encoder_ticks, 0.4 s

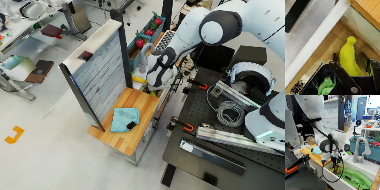R joints -15 73 4 -92 8 161 27, 557 -95 -71, -6 13 -99, 74 67 4, 46. Camera 323 494 854, 27 -49 -83, -88 -48 0
1876,2879,2092,997,2138,3882,2351,46

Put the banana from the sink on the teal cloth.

1896,2878,2075,997,2138,3883,2373,0
